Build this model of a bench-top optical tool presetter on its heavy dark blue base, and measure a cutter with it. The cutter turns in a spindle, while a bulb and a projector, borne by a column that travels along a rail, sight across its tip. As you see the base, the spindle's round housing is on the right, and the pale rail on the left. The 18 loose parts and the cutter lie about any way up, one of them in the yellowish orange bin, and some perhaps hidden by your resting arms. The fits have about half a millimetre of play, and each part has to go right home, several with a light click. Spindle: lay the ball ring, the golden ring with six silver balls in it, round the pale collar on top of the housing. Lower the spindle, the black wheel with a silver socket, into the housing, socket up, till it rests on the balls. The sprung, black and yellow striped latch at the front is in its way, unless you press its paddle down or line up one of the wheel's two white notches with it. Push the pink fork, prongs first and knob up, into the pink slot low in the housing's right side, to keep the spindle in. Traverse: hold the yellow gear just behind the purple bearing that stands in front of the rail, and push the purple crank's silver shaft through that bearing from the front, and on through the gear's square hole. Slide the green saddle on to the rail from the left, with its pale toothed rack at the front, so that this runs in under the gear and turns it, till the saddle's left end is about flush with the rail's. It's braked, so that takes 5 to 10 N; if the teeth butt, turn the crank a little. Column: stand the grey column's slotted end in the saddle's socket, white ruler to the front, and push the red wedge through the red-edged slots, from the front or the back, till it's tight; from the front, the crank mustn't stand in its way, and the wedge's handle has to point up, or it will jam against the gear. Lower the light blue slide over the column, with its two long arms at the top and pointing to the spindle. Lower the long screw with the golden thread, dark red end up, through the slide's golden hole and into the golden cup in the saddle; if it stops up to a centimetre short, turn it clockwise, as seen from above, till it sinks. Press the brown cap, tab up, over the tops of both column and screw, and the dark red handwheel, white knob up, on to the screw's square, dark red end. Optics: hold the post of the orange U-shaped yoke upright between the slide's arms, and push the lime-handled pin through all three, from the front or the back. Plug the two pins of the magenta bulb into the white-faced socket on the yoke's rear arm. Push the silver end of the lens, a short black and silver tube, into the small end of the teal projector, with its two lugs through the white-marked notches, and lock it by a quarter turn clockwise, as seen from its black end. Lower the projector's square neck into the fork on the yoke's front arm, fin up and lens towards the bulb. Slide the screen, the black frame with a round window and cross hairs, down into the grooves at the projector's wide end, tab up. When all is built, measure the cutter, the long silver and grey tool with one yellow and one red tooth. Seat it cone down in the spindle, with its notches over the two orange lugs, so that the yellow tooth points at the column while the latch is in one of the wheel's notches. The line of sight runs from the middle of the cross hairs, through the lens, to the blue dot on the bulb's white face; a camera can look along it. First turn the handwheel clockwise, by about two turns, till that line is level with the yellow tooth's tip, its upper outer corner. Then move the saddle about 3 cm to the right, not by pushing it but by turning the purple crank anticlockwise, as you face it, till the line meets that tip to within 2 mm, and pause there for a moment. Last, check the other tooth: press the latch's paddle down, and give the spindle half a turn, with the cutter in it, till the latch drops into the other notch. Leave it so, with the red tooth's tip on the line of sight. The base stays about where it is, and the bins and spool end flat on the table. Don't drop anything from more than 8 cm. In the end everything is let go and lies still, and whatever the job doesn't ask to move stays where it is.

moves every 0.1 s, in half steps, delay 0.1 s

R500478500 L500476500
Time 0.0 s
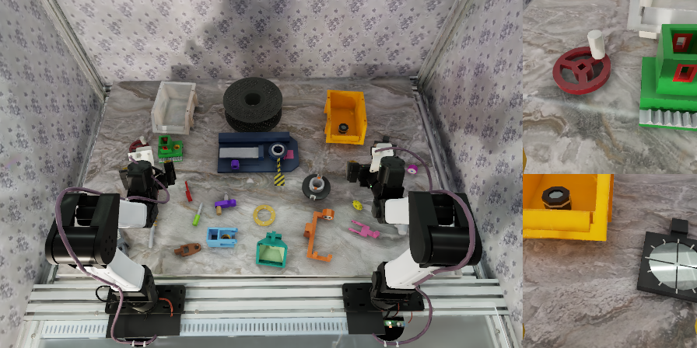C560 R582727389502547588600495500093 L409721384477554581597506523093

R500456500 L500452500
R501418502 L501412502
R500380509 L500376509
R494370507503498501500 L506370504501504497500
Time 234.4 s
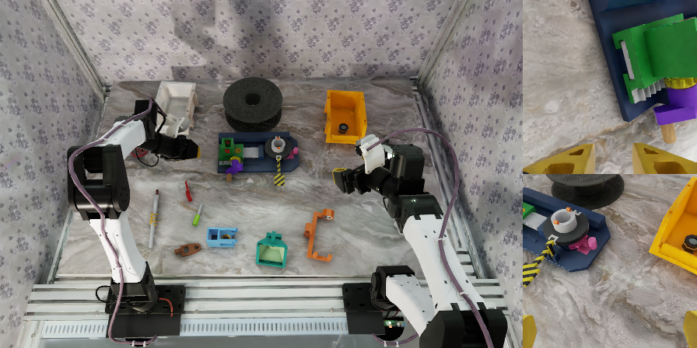C560 R556695370456549575586498552080 L443722392563577508577439480021

L417520419453476528508
L412520413450476530508
L423524418453478526500
L418520412451478527508
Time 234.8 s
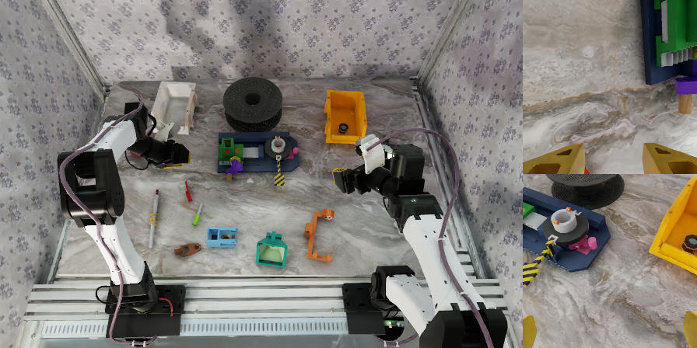C560 R556695370456549575586498552080 L434720385555583503583445495028

L415516405449476528508
L423516412452480524500
L419516405450480525508
L417516399445480525508
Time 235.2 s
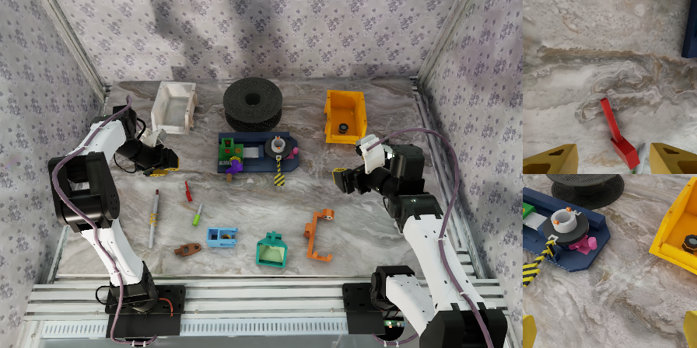C560 R556695370456549575586498552080 L426720378548588497587452508039

L426512406451482522500
L422508401447482524500
L420506396445482525500
L427504402448486521500
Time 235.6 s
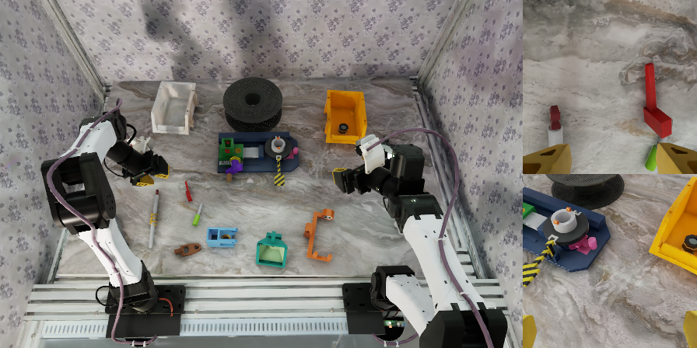C560 R556695370456549575586498552080 L417721370542590488590461522043

L421502400446486522500
L419500394444486521500
L427500402447488520500
L423500399443488519500
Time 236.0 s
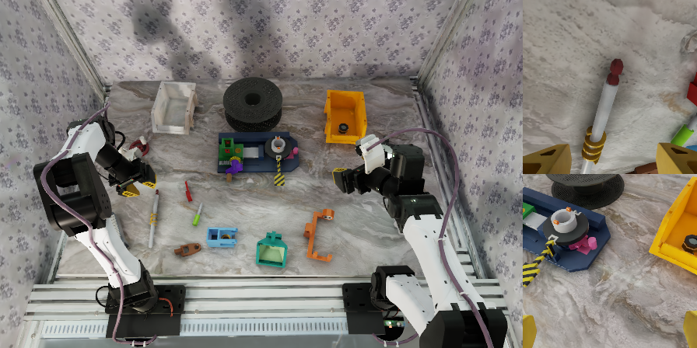C560 R556695370456549575586498552080 L408721362536591479590472533043

L424500396440490518500
L428502399441492516500
L432506399440492512500
L443508403442494509500
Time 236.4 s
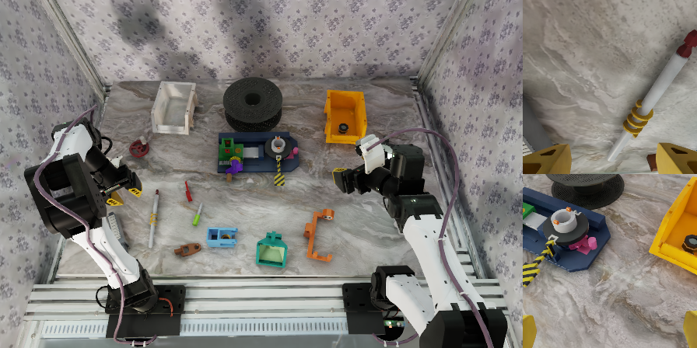C560 R556695370456549575586498552080 L399720355531590470589483541043

L450508409444496508500
L455504415448498506500
L462502421452498505500
L467504427454498501500
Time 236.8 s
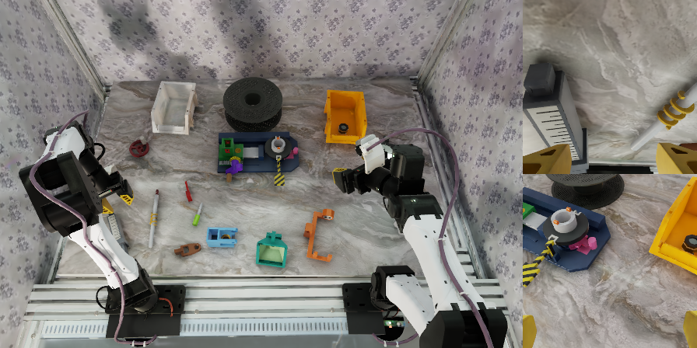C560 R556695370456549575586498552080 L394721350529588463589490545043

L473506431456498500500
L476508434458500499500
L477510436458500499500
L476510434458500499500
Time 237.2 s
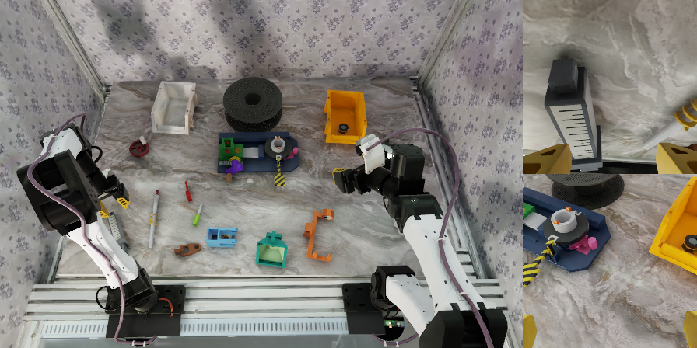C560 R556695370456549575586498552080 L391722348528587460588492546043

L479508435460500499500
L483506439462500498500
L487502442463500497500
L490502443463500497500
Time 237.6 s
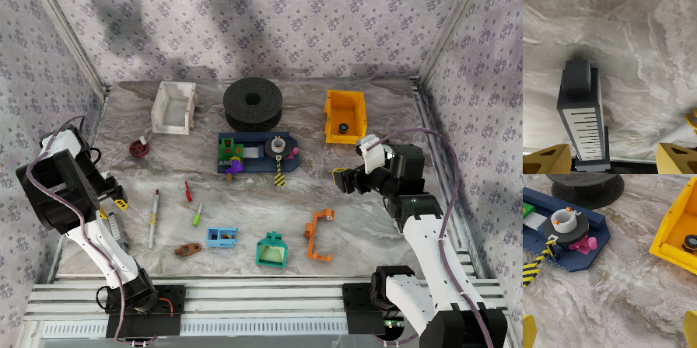C560 R556695370456549575586498552080 L390723347528587458588494546043

L490502443463500497500
L490502443463500497500
L491498447468500497500
L496490458475502498500
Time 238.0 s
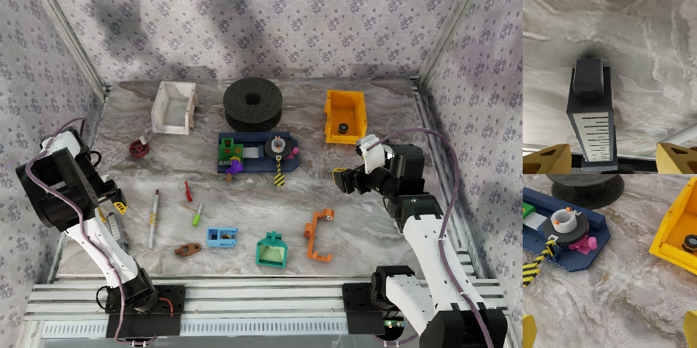C560 R556695370456549575586498552080 L389725344528583452588498548043

L502486471483502497500
L506488480488502497500
L506492489492500497500
L504496494
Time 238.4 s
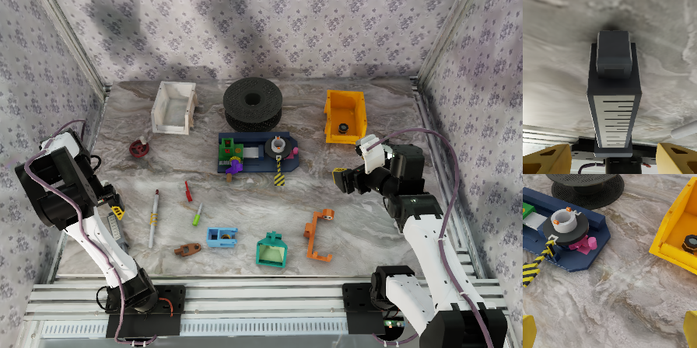C560 R556695370456549575586498552080 L388724340528579446588501547043

hold
hold
hold
hold
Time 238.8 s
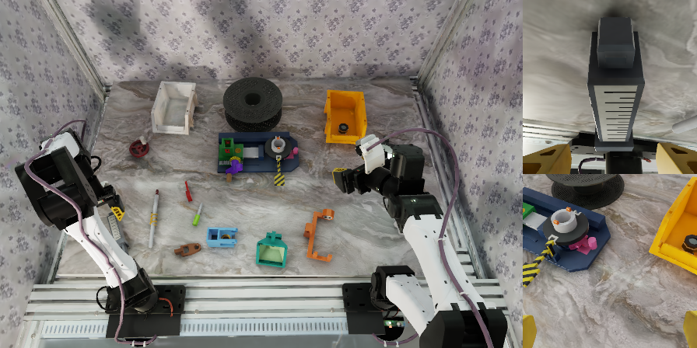C560 R556695370456549575586498552080 L389724340529578445588501547043

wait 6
L507516490504500498500
L513530481
L514532478505500498500
L511534482508500499500
L505530491512500501500
L504528494512502501500
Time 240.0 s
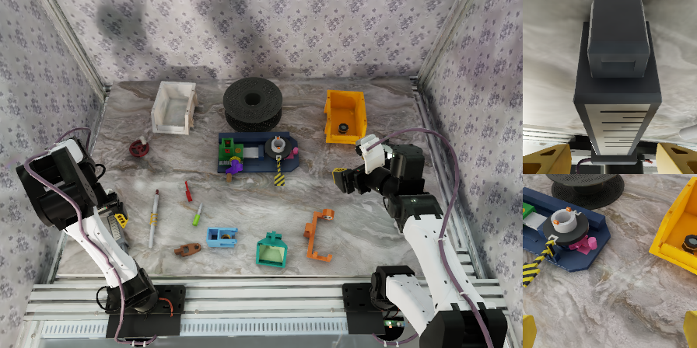C560 R556695370456549575586498552080 L391728335531576442588501547043

L503522497512502503500
L504520498514502502500
L504518498512502501500
L503518497512502501500
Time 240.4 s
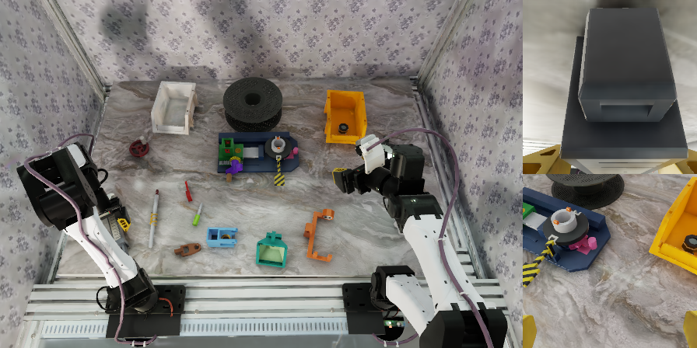C560 R556695370456549575586498552080 L392732333531576442588501547043

L502512499512502501500
L504514498512502501500
L504514498512502501500
L502512499512502501500
